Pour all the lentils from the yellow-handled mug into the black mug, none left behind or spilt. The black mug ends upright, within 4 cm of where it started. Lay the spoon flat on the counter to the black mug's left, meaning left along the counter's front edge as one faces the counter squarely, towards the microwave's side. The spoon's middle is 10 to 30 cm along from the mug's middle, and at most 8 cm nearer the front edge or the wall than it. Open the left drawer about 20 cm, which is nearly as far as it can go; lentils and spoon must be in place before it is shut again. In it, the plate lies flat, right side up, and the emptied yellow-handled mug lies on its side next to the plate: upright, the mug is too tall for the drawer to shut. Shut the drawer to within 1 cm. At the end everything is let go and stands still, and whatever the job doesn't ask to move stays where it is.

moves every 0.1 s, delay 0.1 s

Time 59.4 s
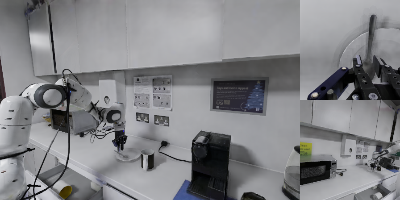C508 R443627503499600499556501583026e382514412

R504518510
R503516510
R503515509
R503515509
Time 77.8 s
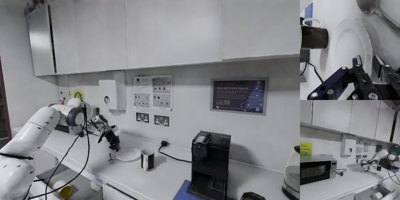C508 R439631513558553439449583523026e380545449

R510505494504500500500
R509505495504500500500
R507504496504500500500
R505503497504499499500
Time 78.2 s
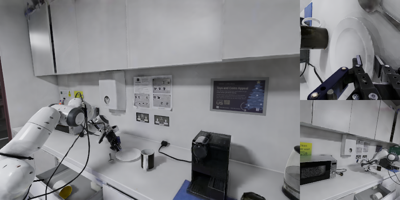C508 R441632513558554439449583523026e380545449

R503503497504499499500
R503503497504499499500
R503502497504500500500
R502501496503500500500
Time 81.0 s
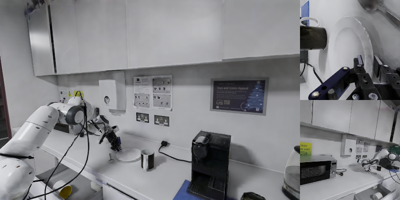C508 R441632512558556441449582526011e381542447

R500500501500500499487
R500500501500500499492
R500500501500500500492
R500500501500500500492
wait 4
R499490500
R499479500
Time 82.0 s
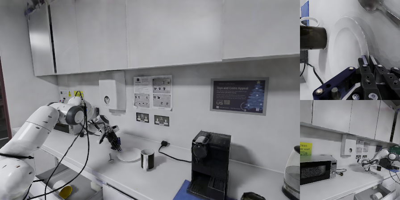C508 R442632512558556441449582527008e381542447

R499467499
R499457498
R498452497
R497451496498499501495
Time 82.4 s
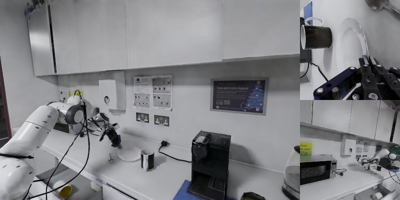C508 R442624514558556441450582528005e380540446

R496463494
R497473492
R497481491
R498485491
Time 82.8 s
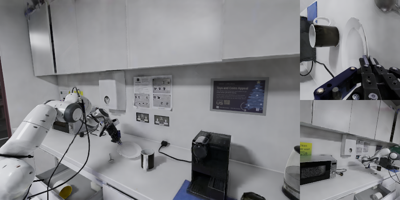C508 R442618514558557442449581528004e379538445

R498486491
R498487493
R498490495
R498494496
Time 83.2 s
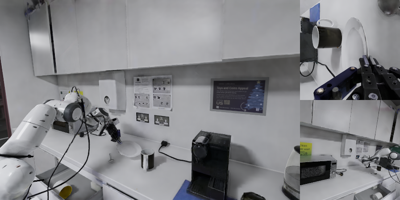C508 R442615513558555441449582526004e379537444

R499498496
R499501497
R500502498
R501502500
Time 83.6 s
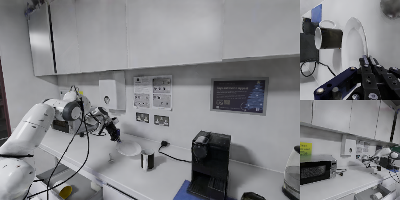C508 R441614512558555440449582525004e378536443

R501502501
R501501502
R501501502
R501501502
R501501502
R501501502
R501501502
R501501502
R501501502
R501501502
hold
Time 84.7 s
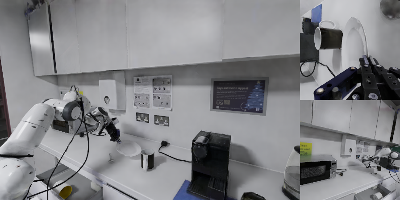C508 R441615512558555440449582525004e378536443

hold
hold
hold
R489495495501496502496
R476489490502492504496
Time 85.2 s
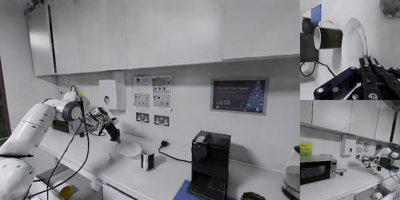C508 R441615512559556441449582526004e378535442

R472487486501491504496
R464482480501490505496
R461480475500488506496
R458481472500487507496
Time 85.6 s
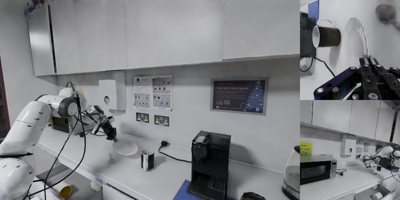C508 R432611511561559448443579523004e375528436

R467484474500489506496
R467484473499488506496
R467484474499487507496
R463483473499485508496
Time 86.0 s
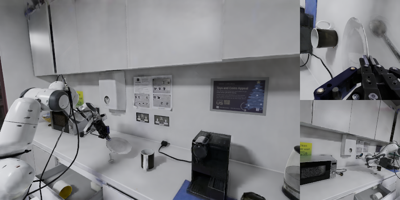C508 R420606505563564456437575518004e369517425

R470485477499488506496
R468484476499487506496
R466484476499486507496
R462484475499484508496
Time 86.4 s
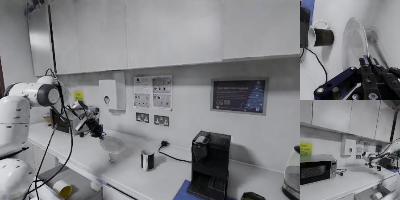C508 R411603501564567463432572512004e364512415

R469485478499487507496
R468485478499486506496
R465486478498484507496
R460486477498482508496
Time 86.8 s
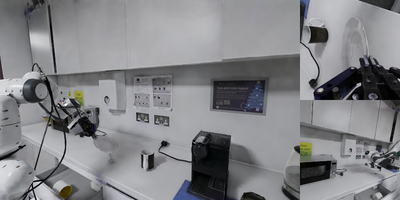C508 R399599495563572472425566502004e357507402

R467488481498485506496
R466487480498484506496
R464489479498483507496
R460490479498482508496
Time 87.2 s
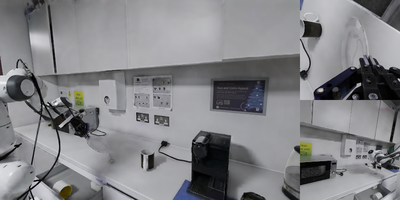C508 R390597491562575478422562493004e352505392

R457489478498480509496
R456488477498479509496
R458488478498480508496
R458489478498479508496
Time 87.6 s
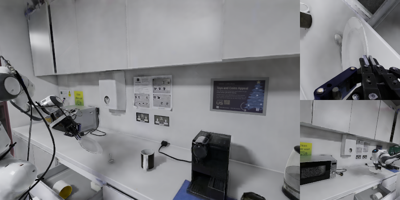C508 R376595485558580487419555478004e348505380

R458490480497479508496
R459491482497479509496
R457492485497479508496
R455493488498479508496
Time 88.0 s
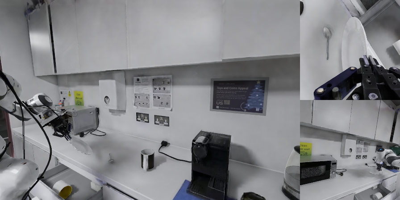C508 R363594479554584494421548462004e346506369

R454494490498479507496
R452495493497479507496
R452496496497479506496
R451496498497479506496
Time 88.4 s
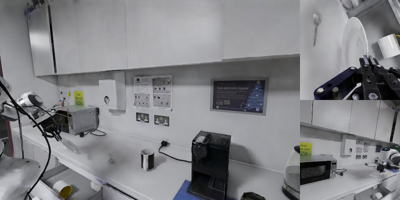C508 R349594476549587502426543447004e348507363

R463496500497484504496
R463501502497484504496
R460505504497483504496
R453509505496482504496
